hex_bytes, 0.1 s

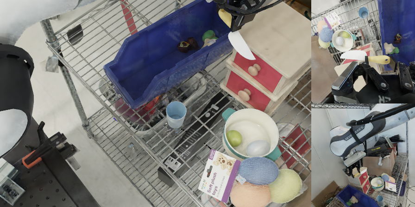R 148 620 509, 6 100 -8, -41 10 91, 55. Camera 885, 0 89 45, 100 0 0

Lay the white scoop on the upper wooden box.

7B377E8648017E870287A
